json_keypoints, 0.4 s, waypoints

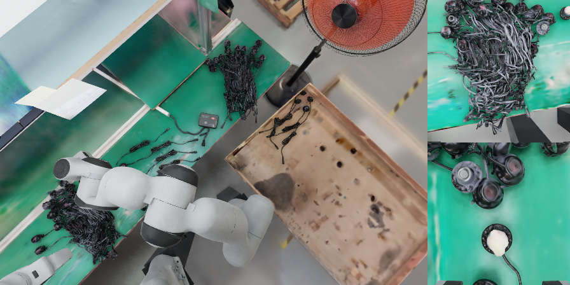R 554 170 247, 0 0 -100, 99 14 0, 51. L 306 397 453, 4 -3 -100, 0 -100 3, 78. Camera 226 -239 1246, 13 -10 -99, -59 -81 0
{"right": {"points": [554.1, 170.0, 367.3, 518.8, 164.7, 247.4, 588.9, 174.4, 247.2]}, "left": {"points": [301.9, 400.1, 573.3, 306.5, 347.7, 454.9, 306.3, 445.5, 452.0]}}

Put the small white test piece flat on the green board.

{"right": {"points": [546.8, 185.4, 319.4, 512.2, 173.4, 199.5, 580.7, 195.2, 199.2]}, "left": {"points": [302.1, 400.1, 573.3, 306.9, 347.7, 454.8, 306.7, 445.7, 452.0]}}
